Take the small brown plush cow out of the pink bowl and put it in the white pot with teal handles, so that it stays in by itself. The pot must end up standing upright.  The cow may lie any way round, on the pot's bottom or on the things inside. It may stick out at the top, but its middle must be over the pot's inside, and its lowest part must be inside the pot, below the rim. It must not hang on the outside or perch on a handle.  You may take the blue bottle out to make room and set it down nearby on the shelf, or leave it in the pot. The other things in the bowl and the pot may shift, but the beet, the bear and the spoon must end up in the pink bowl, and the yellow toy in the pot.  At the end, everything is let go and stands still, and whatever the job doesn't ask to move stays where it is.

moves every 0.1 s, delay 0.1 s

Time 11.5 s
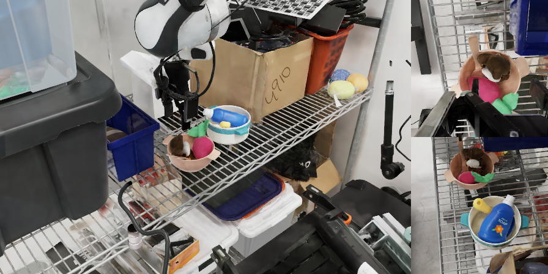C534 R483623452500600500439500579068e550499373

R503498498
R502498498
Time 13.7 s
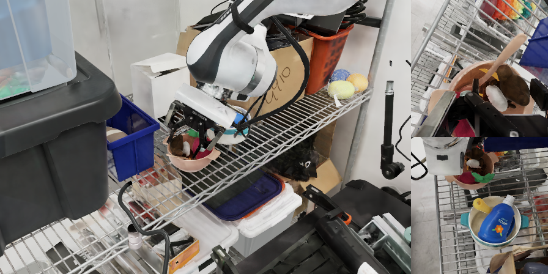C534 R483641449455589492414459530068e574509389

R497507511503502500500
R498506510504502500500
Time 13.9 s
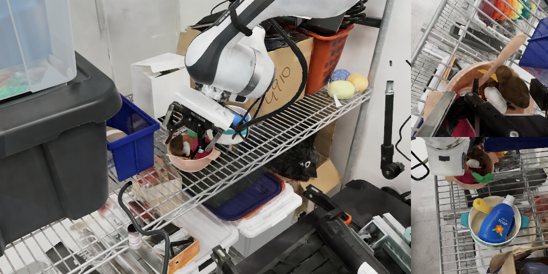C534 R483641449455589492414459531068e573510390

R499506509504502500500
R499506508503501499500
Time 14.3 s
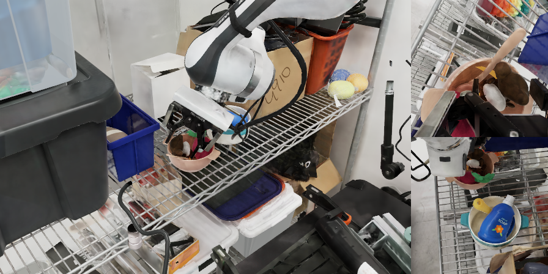C534 R482642450455589494414459531068e573511390

R499502504
R500501502
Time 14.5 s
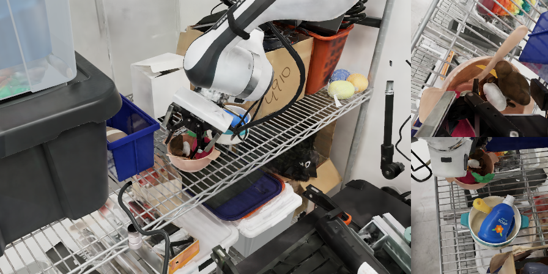C534 R482643451455589495414458530068e572511390

hold
hold
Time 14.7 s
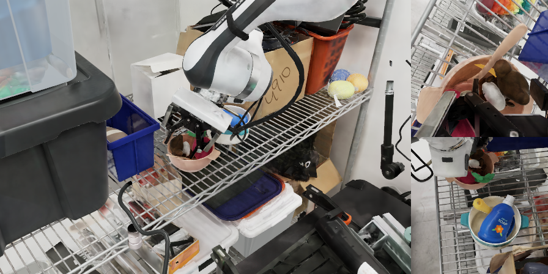C534 R482643451455589495414458530068e572512390

hold
hold
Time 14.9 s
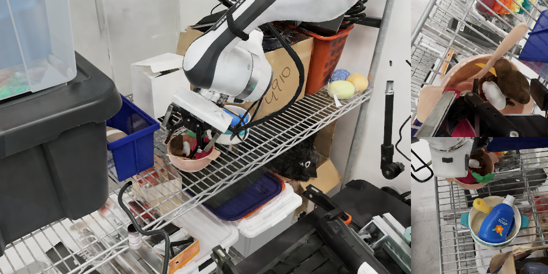C534 R482643452455589495414459530068e572512390

hold
hold
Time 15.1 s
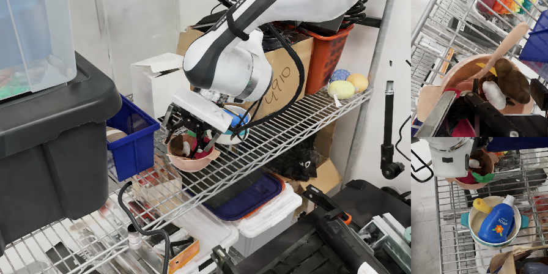C534 R482643452455589495414459530069e572512390

R501500499500501500460
R500500499500501500460
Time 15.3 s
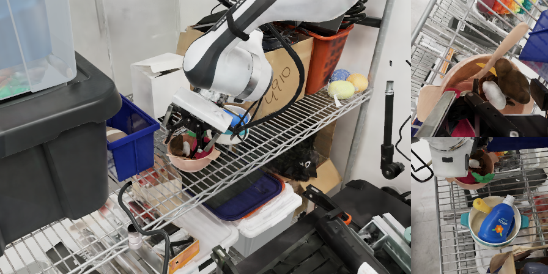C534 R482643452455589495414459530066e572512390

R500500499500501500460
R500500499500501500460
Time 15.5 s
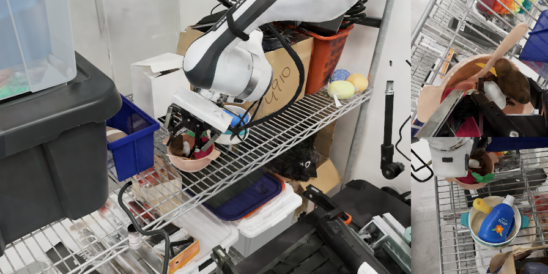C534 R482643452455589495414459530048e572512390

R500500499500500500460
R500501498500500500460
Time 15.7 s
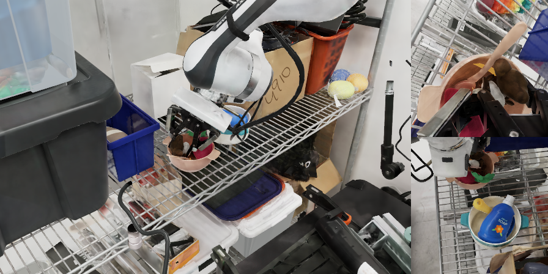C534 R482643452455589495414459531043e572512390

R500501498500500500460
R500500498500500500460
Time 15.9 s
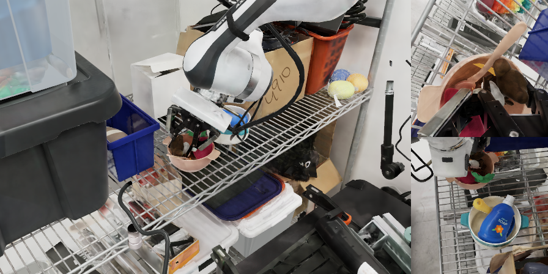C534 R482643452455589495414459531043e572512390

R502490499
R503479499
R506460500
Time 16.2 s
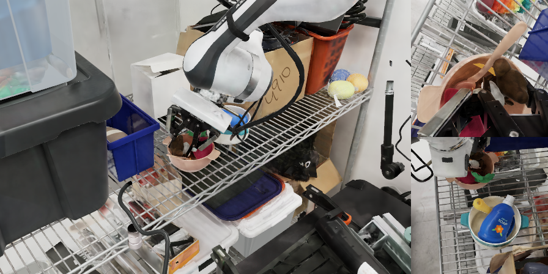C534 R482643452455589496414459531043e572511390

R509442499
R522432505496510501490
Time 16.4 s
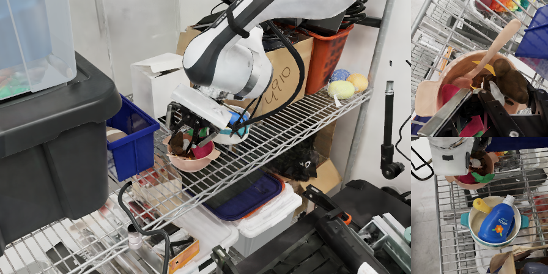C534 R482638454455589498415458530043e572508389

R536428510493520502490
R552446520490529502490
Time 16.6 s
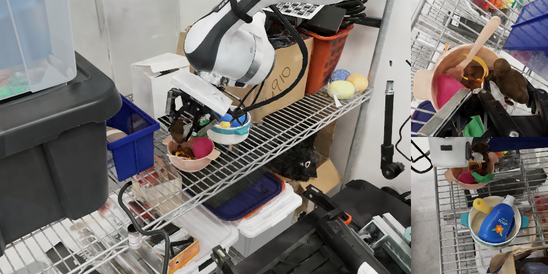C534 R484628457454589500418457537043e575503386

R562464527489534503490
R565482532488537503490
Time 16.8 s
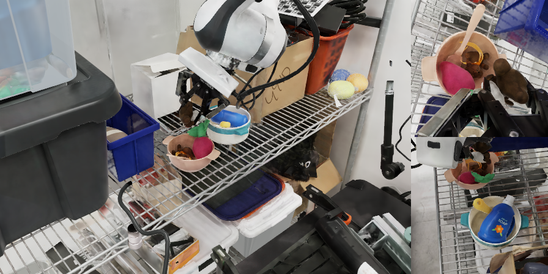C534 R492621463453588505426458552043e578499383

R566493536488538504490
R561500538489538504490
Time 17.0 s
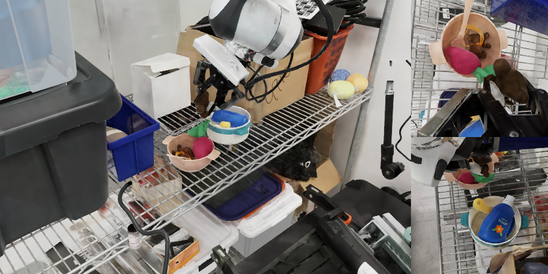C534 R503621469454588509438460568043e581497382

R555502539490537504490
R541505533492529504490
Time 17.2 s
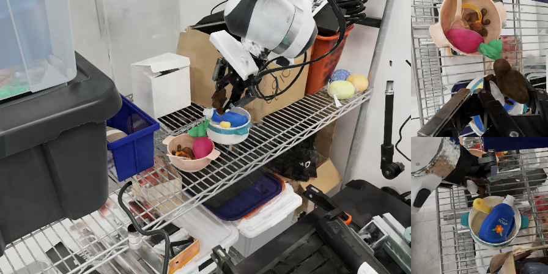C534 R513622475455588514452464580043e582497382

R527508527495522504490
R511506517497513504490
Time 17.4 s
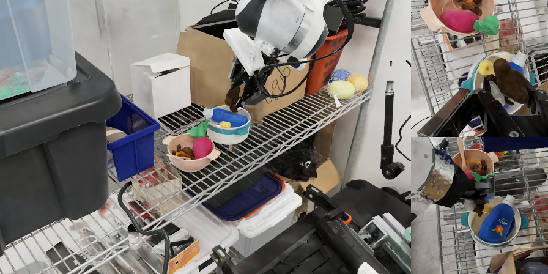C534 R521623479457589517464466587043e583498383

R500505510498507503490
R495502506499504503490
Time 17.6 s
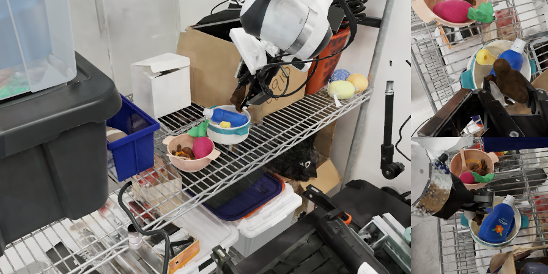C534 R521625480457589517467467588043e583498383

R494499506499502503490
R494498506499502503490
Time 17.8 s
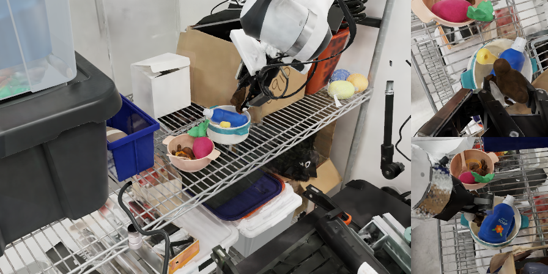C534 R521625480457589518468467589043e583499383

R494497505499502503490
R495498504
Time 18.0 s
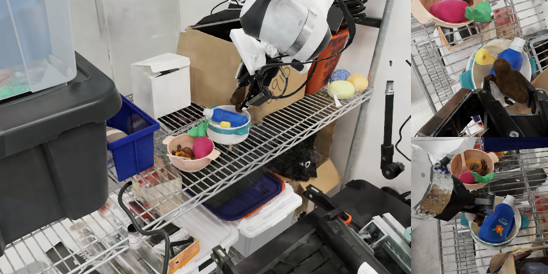C534 R521624481456588518470466589043e583499384

R497499502
hold
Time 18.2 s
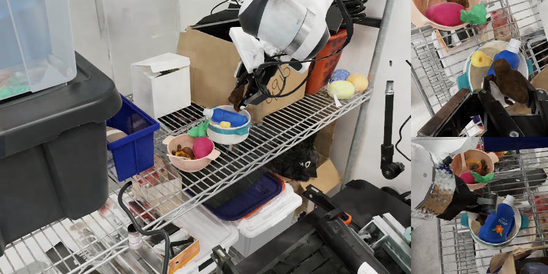C534 R520624482456588519471466590043e583499384

hold
R501501498
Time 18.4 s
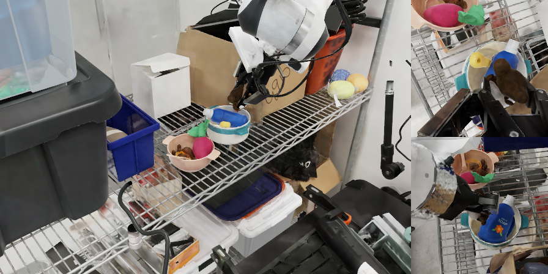C534 R520624482455588518471466590043e583499384

R501500498
hold
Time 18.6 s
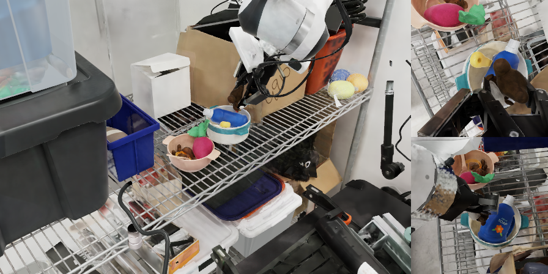C534 R520624482455588518471467590043e583499384

hold
hold
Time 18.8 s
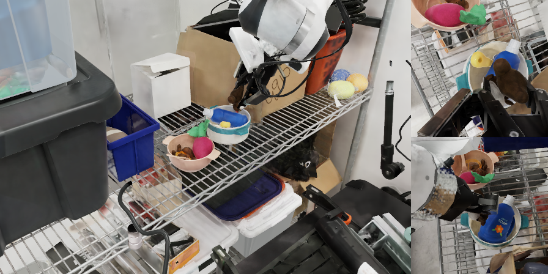C534 R520624482455588518470467589043e583499384

hold
R500509498497498498490
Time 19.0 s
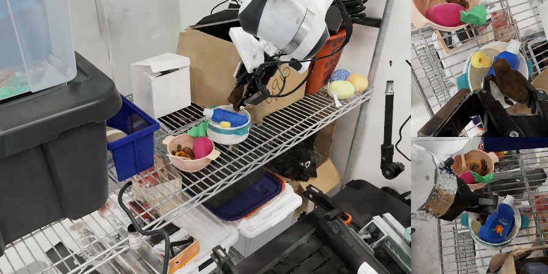C534 R520624482455588518470467589043e583499384

R500518497493496496490
R500526498493496496490
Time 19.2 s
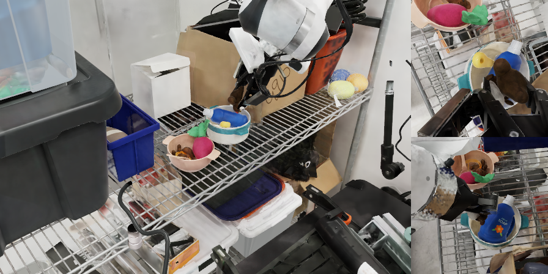C534 R520626480455588514468470590043e582500384

R499530501494497495490
R499530503496498496490
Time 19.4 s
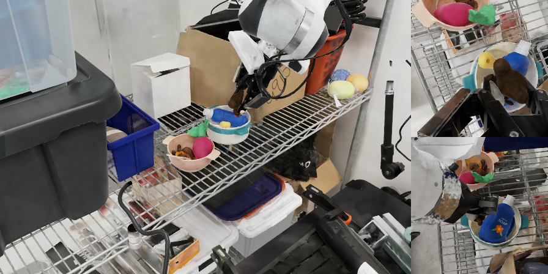C534 R520630480456590510465473590043e580503386

R500529503497499497490
R501523503
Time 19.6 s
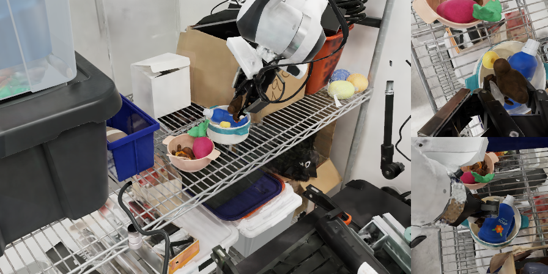C534 R519633480457590508464475590043e579504387

R502519503
R502512503
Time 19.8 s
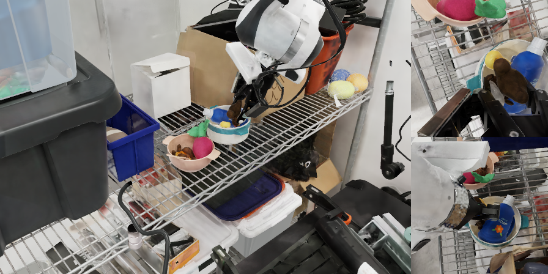C534 R519636480457590507465476590043e579506388

R502507503
R501504503
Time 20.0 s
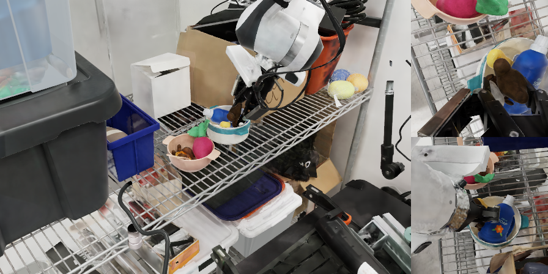C534 R519637480457590507465476590043e579507389

R502503502
R501503502
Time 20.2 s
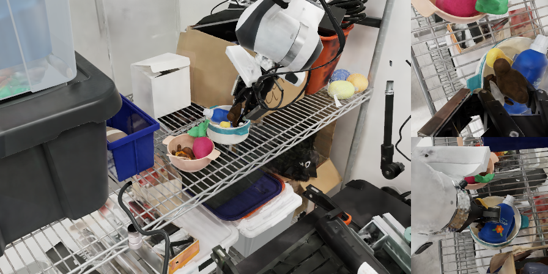C534 R519637480457590507464475590043e579508389

R501503501
R501503501
